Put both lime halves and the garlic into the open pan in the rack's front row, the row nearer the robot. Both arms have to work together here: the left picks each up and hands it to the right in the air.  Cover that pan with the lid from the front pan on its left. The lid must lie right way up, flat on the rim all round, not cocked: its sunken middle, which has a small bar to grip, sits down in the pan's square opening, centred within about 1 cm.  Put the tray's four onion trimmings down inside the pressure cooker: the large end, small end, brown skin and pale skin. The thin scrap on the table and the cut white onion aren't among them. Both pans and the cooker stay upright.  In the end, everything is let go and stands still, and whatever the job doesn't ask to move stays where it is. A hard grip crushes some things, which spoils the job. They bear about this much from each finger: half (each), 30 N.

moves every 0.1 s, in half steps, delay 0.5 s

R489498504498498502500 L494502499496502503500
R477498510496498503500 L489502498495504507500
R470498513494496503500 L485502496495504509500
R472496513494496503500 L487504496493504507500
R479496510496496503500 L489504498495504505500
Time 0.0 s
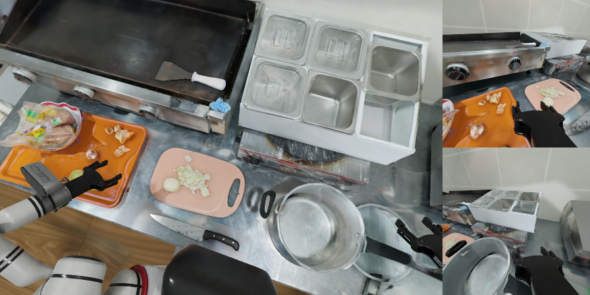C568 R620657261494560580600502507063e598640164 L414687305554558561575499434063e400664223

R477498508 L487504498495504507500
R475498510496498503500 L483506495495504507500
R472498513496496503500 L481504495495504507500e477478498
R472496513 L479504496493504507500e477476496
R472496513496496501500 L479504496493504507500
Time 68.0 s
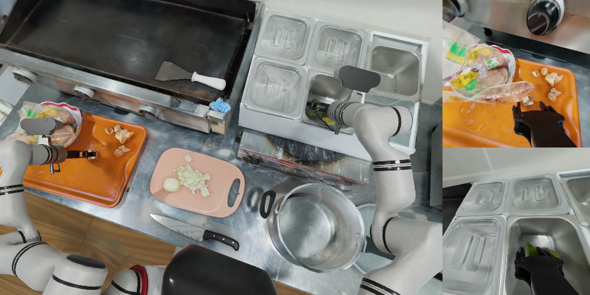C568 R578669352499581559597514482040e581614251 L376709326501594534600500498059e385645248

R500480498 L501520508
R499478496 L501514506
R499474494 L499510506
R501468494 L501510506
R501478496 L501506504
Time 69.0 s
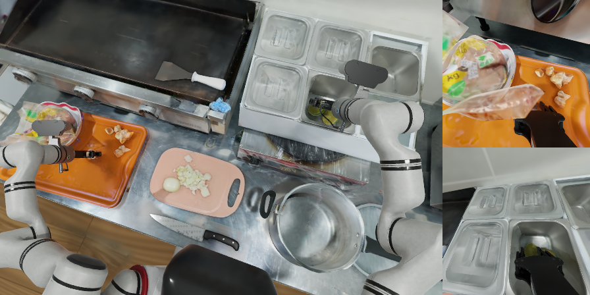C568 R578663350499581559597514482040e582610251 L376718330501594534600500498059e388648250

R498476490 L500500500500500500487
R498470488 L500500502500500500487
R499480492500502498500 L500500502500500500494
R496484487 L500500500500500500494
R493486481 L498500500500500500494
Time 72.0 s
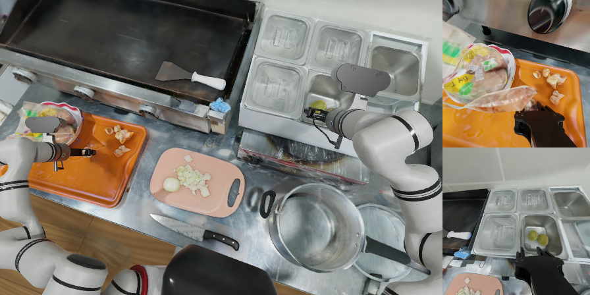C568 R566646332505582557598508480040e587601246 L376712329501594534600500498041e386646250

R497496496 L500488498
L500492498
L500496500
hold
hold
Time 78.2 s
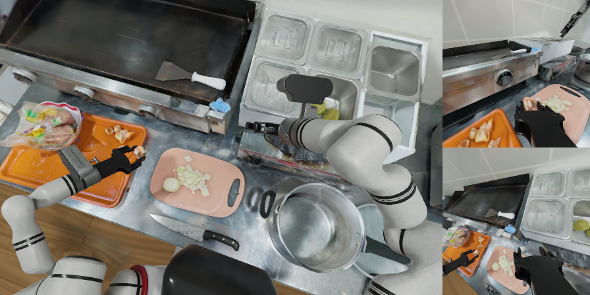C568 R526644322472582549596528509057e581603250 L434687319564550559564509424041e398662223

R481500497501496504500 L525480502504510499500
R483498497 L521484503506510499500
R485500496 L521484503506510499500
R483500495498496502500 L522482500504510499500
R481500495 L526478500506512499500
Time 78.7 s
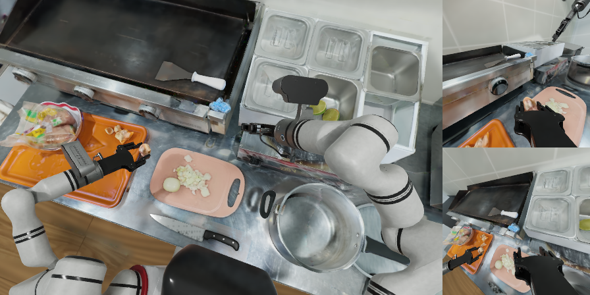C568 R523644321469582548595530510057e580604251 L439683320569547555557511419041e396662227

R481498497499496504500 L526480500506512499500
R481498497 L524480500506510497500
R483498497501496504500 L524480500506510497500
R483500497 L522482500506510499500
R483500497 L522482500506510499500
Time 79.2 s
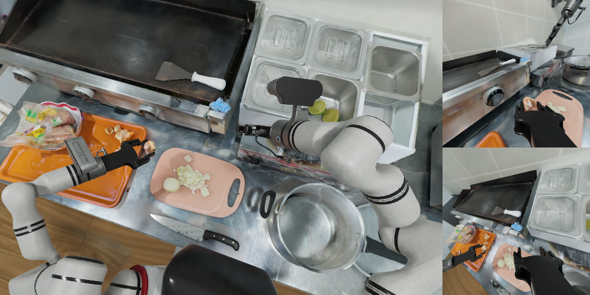C568 R519644320466582547594531513057e579604251 L445678320574544551550515415041e395662231

R483500495498498502500 L524482498506510497500
R483500495499496504500 L526480498506510497500
R483500497 L524480498506510499500
R483500497501496504500 L524480498508510499500
R481498497 L526480498508510497500
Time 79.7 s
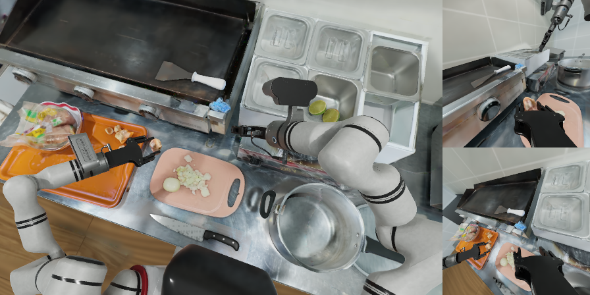C568 R516644319464581546593533515057e579605252 L450673320579540546543519411041e395661235

R483500497500496502500 L524482498506508497500
R483498497498496502500 L524484498506508497500
R483500495499496504500 L526482498506510497500
R481500495e493512505 L528480497506510497500
R481500495501496504500 L526480498508510499500
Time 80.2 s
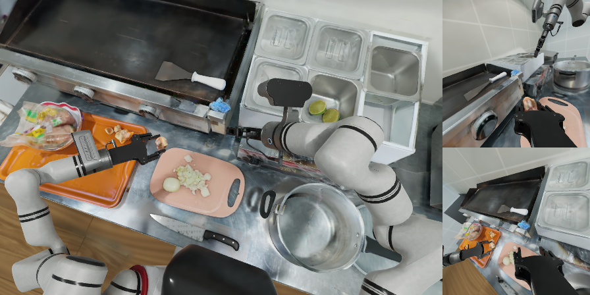C568 R513644318461580545592535516057e578605252 L455669320583537542536522410041e395661238

R483500495 L526482498508510499500
R485500495498496502500 L526482498506510497500
R483498497 L522484496506510497500
R483498497499496504500 L524484496508510497500
R483500495 L526484498508510497500
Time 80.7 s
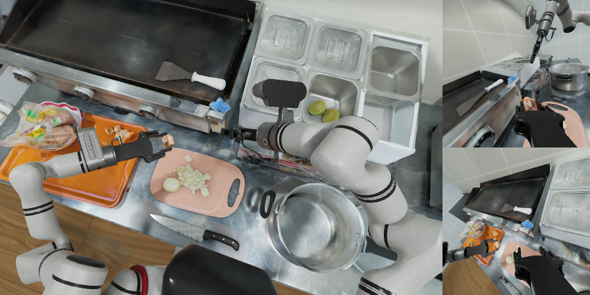C568 R509644318458580544591537519057e577606253 L461664319587533538530526408041e396661242

R483500497501496504500 L528482497506510497500
R483500497 L528482497506510497500
R483500495498496502500 L528482497508510497500
R481500495 L526484498508508497500
R483498497501496504500 L522486496506508497500
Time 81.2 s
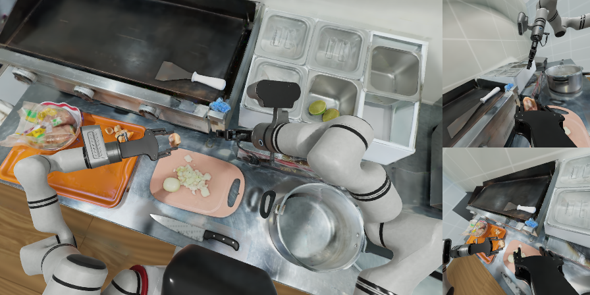C568 R505644316456579542590539521057e575607254 L468660319590529532522532408041e398661247

R485500496 L524488498506508497500
R485500495499496504500 L528490497506508497500
R483498495 L528490499506508497500
R485498496499496504500 L524490500506508497500
R485498496 L520492501506508497500
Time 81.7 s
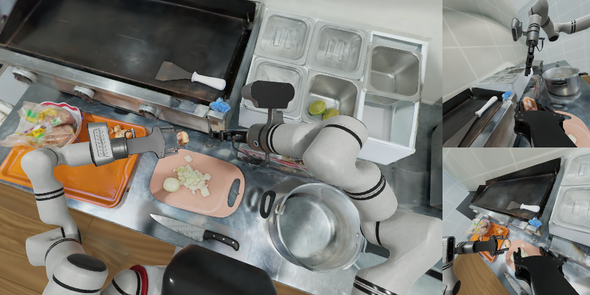C568 R502644316453578541588541523057e574608254 L474656318593525526516537408041e399661251

R487500498 L520494499506506497500
R487500498500498502500 L520494499504506497500
R489498498 L518494499504506497500
R489500498500496502500 L514494500504504497500
R489500498 L512496498
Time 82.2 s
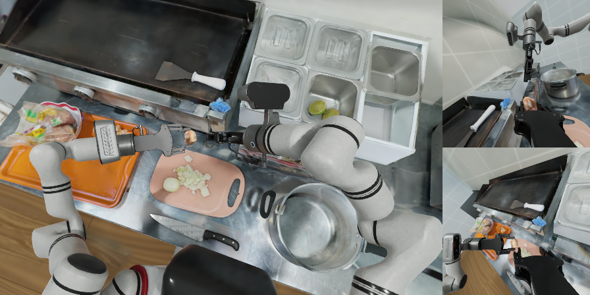C568 R499644315450578539587543526057e573608255 L480653318595522521511541410041e402661255

R492498499 L512498500502502498500
R494498499 L513500502
R494498499499498504500 L513502502502502500500
R494498499 L513502502
R496500499 L513502502
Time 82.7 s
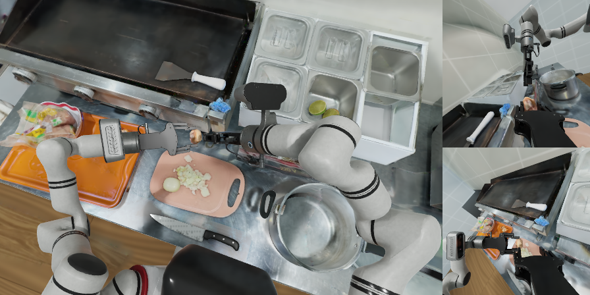C568 R497644314449577538586543527057e573609255 L483652318597519518508544411041e404662258

R494500499 L513502502500502498500
R496500499 L512502500
R496500501500498502500 L512500500
R496498501 L511500502502502500500
R496500499 L513502502
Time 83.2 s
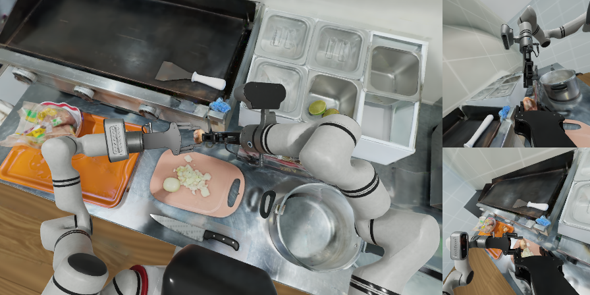C568 R496643314448577537585545528057e572609255 L486652318597518517507545411040e405662258

L512502500
L508500501
hold
hold
hold
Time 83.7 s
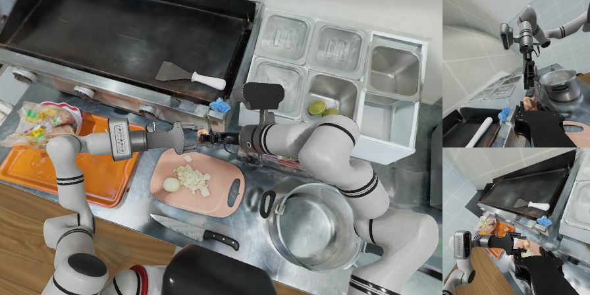C568 R495643314447576537585545528057e572610255 L488652318597518516506546411040e406663259

R487516508
R476530514
R482528511
R486522511
R486522513
R485522509
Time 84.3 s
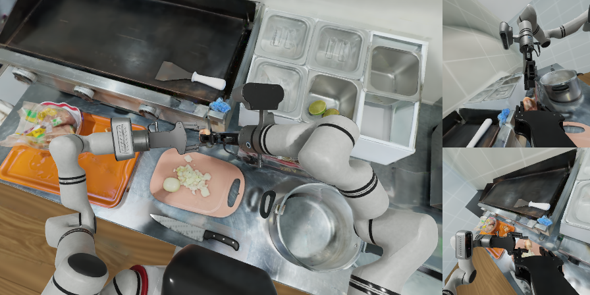C568 R495644314446576537584546529057e572610255 L489652318597518515506546411040e407663260

R487516506
R491514506
R493512505
R495512505
R495510507
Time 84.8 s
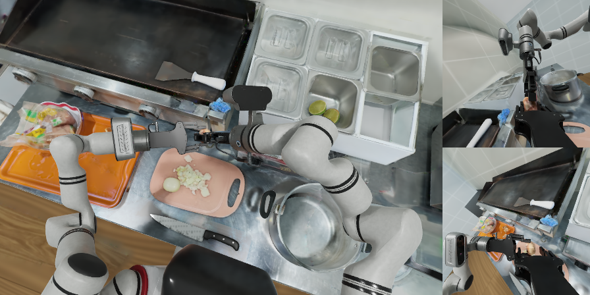C568 R490650317446576537584546528057e569613257 L490652318597517515506546411040e407663260

R495512507
R495508505
R498506500500498500494
R500502502500498500494
R500502502500500500487
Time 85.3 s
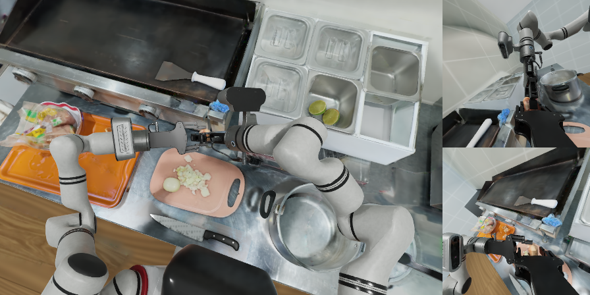C568 R488653318446576537584546528057e567615257 L490652318597517515506546411040e407663260

R500500500500500500487
R500500498500500500487
R500500500500500500487
R500500500500500500487
R498498500500500500487
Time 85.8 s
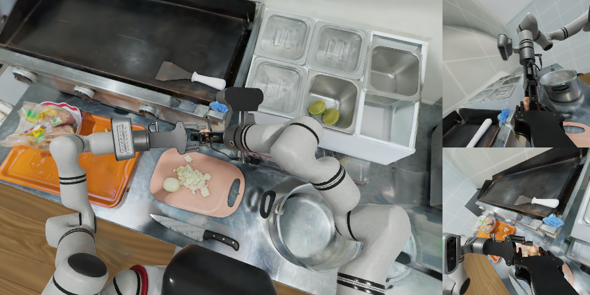C568 R487654319446576536584546529051e566615257 L490652318597517515506546411040e407663260

R496498499500498502487
R495498497500498502487
R495498497500500500494
R496496499500500500494
R496496499500498500494
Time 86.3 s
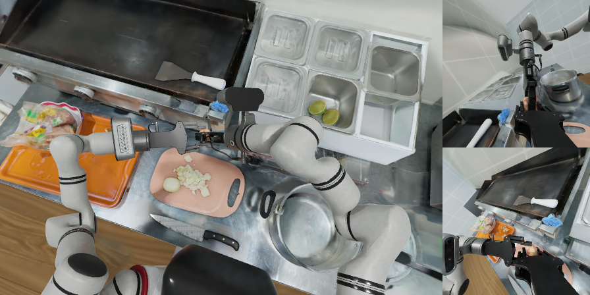C568 R488655319446576537584545529030e566616257 L490652318597517515506546411040e407663260

R496498499500498502504
R495498497
R497498496
R498498498
R496496499
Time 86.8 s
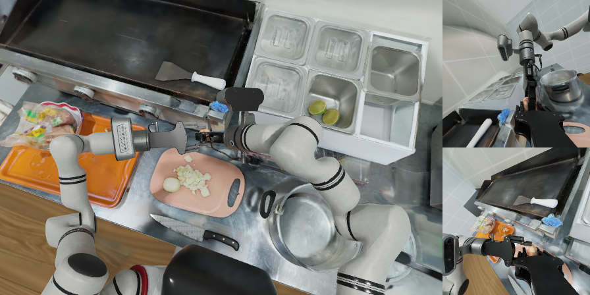C568 R488655319447576537584545529030e566615257 L490652318597517515506546411040e407663260

R496496499
R496496499
R496496499 L500500500500500500519
R496496499 L500500500500500500519
R502500502 L500500500502500500513
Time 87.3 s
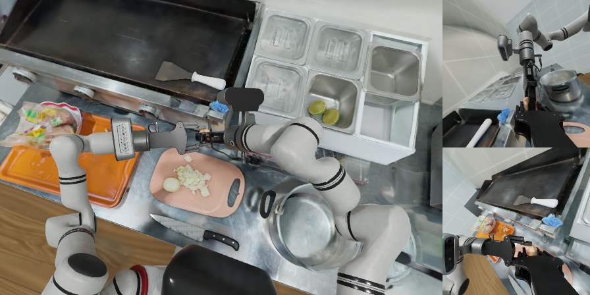C568 R488655319446576537584546529030e566616257 L490652318597517515506546411040e407663260

R509506505
R507506505
R505504503
hold
R510494496 L487498498
R515484491 L475496496
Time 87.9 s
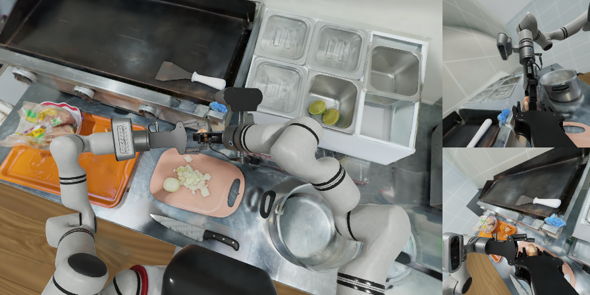C568 R486654319445575536583547530030e566615257 L490652318597517515505546412058e407663260

R517476491500502498500 L469494495
R517476493 L471494495
R513478492 L471494497
R520482497502504498500 L471498497496498503500
R525484502501506496500 L471500499495496505500
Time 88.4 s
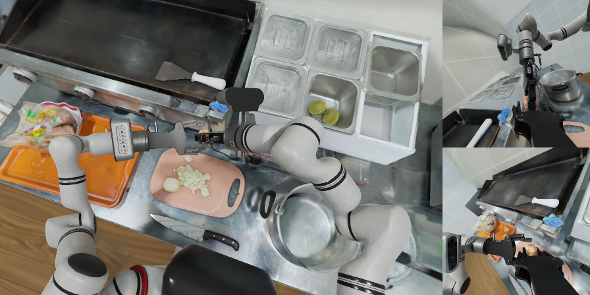C568 R488654318446576536584546530030e567615257 L488652318597517515506547412058e407663259

R529484505501506496500 L471500499495496507500
R529484505501506496500 L469500499495496505500
R529486503501506496500 L469502497495496505500
R527484501501506496500 L469502499495494505500
R527484503501506496500 L471500499495494507500
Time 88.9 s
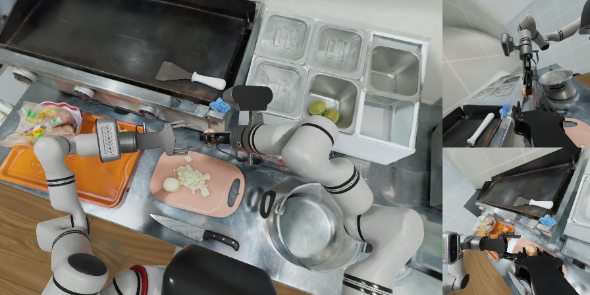C568 R492649317448577537585544528030e569612257 L481651317597518516506545411058e403661258

R519488503 L479500497497498505500
R519492505502504498500 L482504499497498505500
R524494508501504496500 L480508503495494505500
R528494511501506494500 L478508504495494507500
R531496513501506494500 L478510504493494507500
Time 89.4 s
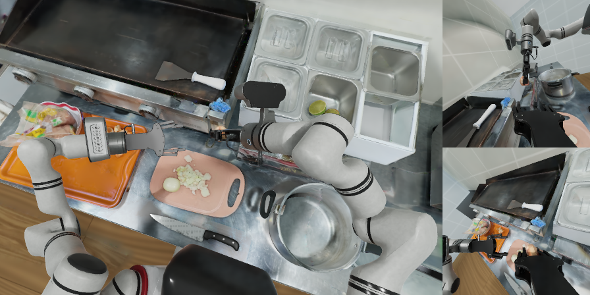C568 R499646317453579540588541523030e572609255 L474652317595524519508540409058e399658256

R529496513503506495500 L478510504493494507500
R531496513503508495500 L478510504495494507500
R530496511501508496500 L478510504495494507500
R526496510501504496500 L484508503495496507500
R524498510501504496500 L484510503495496507500
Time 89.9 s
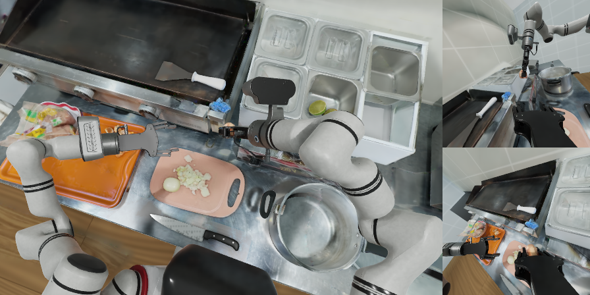C568 R505645319458580542591537520030e573607255 L469653317593529522510536407058e396656255

R526498512501506496500 L482512503495494507500
R531498513501506494500 L480514503493494507500
R531496515501506494500 L481512505493494507500
R529496513501506496500 L481512505493494507500
R529496513501506496500 L480514503493494507500
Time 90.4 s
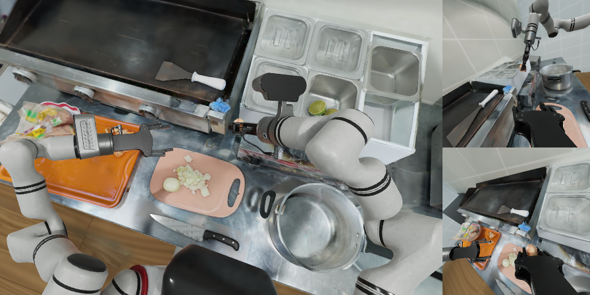C568 R512644322463581545593533516030e574605254 L464656318590535525513532406058e393654254

R531498513501506494500 L480514503493496507500
R524498510501506496500 L484512503495496507500
R522496510501506496500 L485512505495496507500
R528496511501506496500 L483512505495494507500
R531494513503506495500 L481514505493494507500
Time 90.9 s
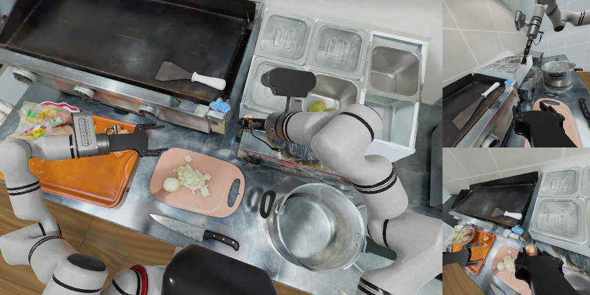C568 R518644325468582547595529512030e575604253 L460659319587542527517527405058e391652253

R530494511501506496500 L482514503495494507500
R531496513501506496500 L480514503493494507500
R531496513501506494500 L481514505493494507500
R528494511503504493500 L481514505493494507500
R522494510501504496500 L484512503495496505500
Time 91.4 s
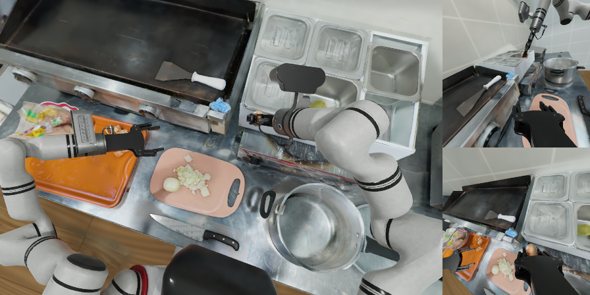C568 R525644327474583550596526508030e575602253 L456662321583548529520523405058e389650253

R524494510502504498500 L482512503495496505500
R528494509501506496500 L480514503495494507500
R532494511501506496500 L480516503493494507500
R530494511503506495500 L480516503493494507500
R530494511503506495500 L479514506493494507500
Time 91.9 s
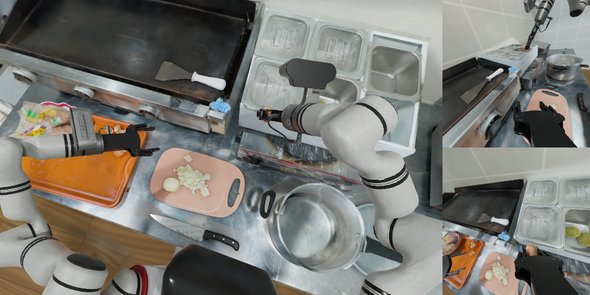C568 R532643330480583551598521504030e576601252 L452665322579554530524519405058e388648252

R528494511501506496500 L478514504495494507500
R531494513501506496500 L478514504493494507500
R522492510501504496500 L482512503495496507500
R524494510501504496500 L482512503495496507500
R526494510503504495500 L480512503495496507500
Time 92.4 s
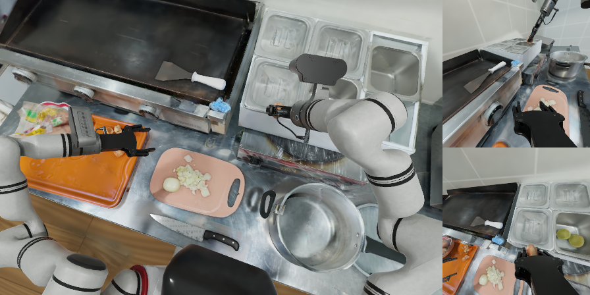C568 R538642332485583553598518500030e576600252 L447668323574559531528515405058e387646252

R530496511503506495500 L478514504495494507500
R530496511501506496500 L478514504493494507500
R531496513501506496500 L478514504493494507500
R529494513503506495500 L478514504493494507500
R528494511503506495500 L478514504495494507500
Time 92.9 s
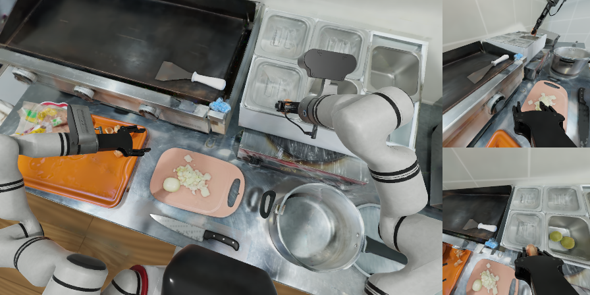C568 R545641335490584554599514496030e576598252 L442672324570565532531512406058e385644252

R524496510501506496500 L482510503495496507500
R526498510501506496500 L480510503495494505494
R524498512501504496500 L478510504495494507494
R528502511501504496500 L476512502495494507490
R528502511501506496500 L476512504495494507493
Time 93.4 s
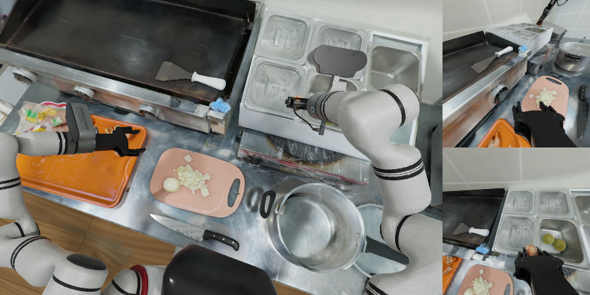C568 R552641337496583556599510491030e576598251 L437675325564570532536509407058e384642253

R526502512501506494500 L476514502493494507500
R526502512501506494500 L478512502493494507500
R524500512501504496500 L478512504493494507500
R522500510501504496500 L482510503495496507500
R520502511501506496500 L482508503495496507500
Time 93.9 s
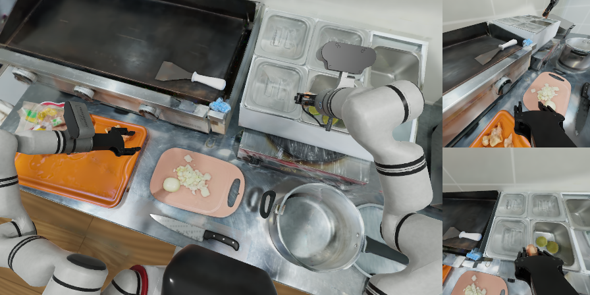C568 R559641340502583556599507487030e576597251 L432678326559575532541507409049e384640253

R520506513501506496500 L480508503495494505500
R526508512501506496500 L478508504495492507500
R524508512501504496500 L478510502495494507500
R526508512501504496500 L478510502495494507500
R526508512501506494500 L476510504493494507500
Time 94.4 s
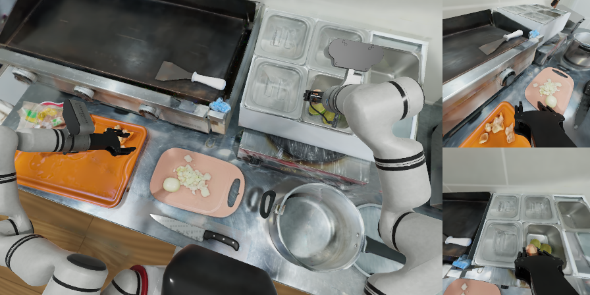C568 R565642342508582556598502482030e575597252 L427681326553579530545504411047e383638254

R527508514501506494500 L478508504495494507500
R518506511 L482506503497496507500
R518508509501504496500 L482508501495496507500
R520512511501506496500 L480508503495494505500
R522514512501506496500 L480508503495494507500
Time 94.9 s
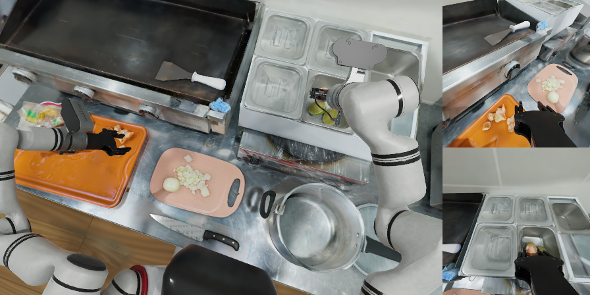C568 R572644345514581556597499477030e573597253 L421684327546584529550502414047e383636255

R522514512501506496500 L478510504493492507500
R522514512501506494500 L478508504493494507500
R522514512501506494500 L480508501495494507500
R520512513501506496500 L480508501495494507500
R516508511 L484506503495496505500
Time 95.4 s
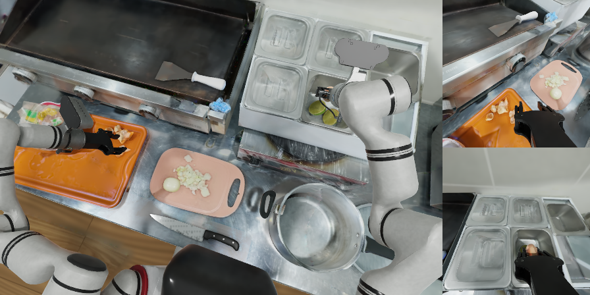C568 R578646347520580556596495473030e572599254 L417687327541587528555501416047e383634256

R512514510501502496500 L483506505495494505500
R510520510501504496500 L482510503495494507500
R512526510499504496500 L480512503495494509500
R514524510499504496500 L480510503495492507500
R508522513501504496500 L478510504495492507500
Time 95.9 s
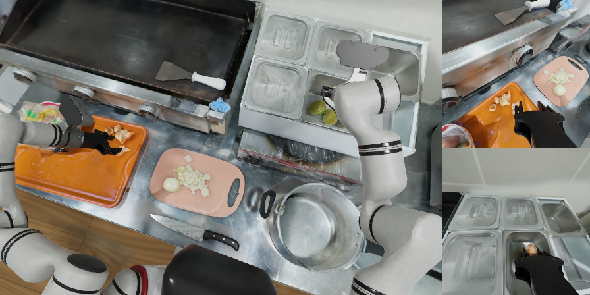C568 R584650350526579555594491467030e569600255 L412689328534591525559500420047e383633258

R510524510501504496500 L478510504493494507500
R510522510501504496500 L481510505493494507500
R508522509 L483514505493492507500
R501520508 L485518505493492507500
R501518506 L487518504495494507500
